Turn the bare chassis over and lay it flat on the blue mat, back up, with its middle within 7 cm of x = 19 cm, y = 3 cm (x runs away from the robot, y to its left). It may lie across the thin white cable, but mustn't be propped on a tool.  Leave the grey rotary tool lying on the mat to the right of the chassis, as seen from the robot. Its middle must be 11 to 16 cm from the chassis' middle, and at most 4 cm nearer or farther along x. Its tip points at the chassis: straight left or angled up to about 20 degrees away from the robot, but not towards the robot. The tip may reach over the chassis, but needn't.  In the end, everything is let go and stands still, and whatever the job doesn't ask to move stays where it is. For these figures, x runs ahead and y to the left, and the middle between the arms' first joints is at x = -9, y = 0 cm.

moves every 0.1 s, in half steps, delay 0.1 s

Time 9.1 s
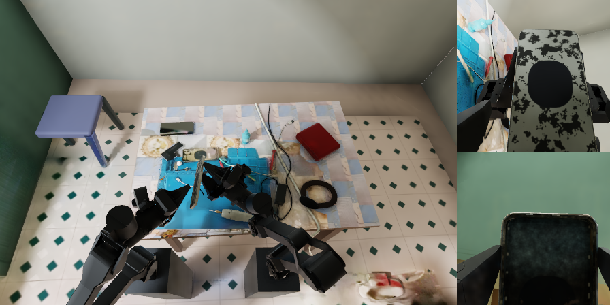C560 R482674333419466547466593509067 L477674316571517569530405493086

L530506523
L521504517501502502500
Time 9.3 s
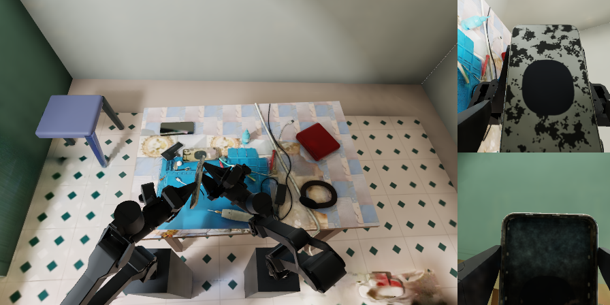C560 R482674333419466547466593509067 L480675318572517568530405492086

L511504509501502502474
L505502504500500500474
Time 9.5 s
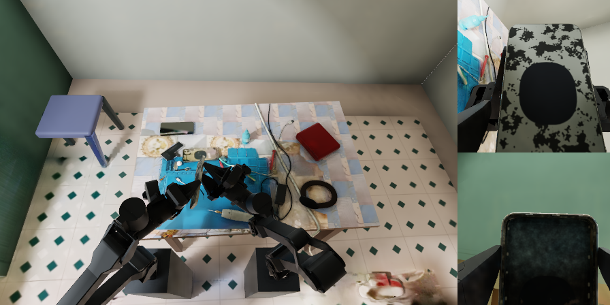C560 R482674333419466547466594509067 L482675320572517568531405491072

L500502500500500500488
L502502499500502500494
